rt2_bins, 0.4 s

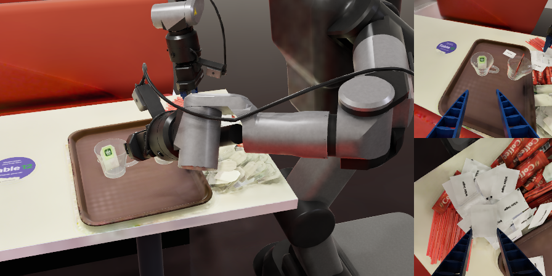R 260 -225 51, -15 9 -98, 49 87 0, 42. L 458 126 169, 30 -79 -53, -93 -36 1, 46. Camera 545 1001 739, -22 -82 -53, -97 26 0

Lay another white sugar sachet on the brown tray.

0 128 128 136 128 128 128 172 128 128 128 128 128 128 136
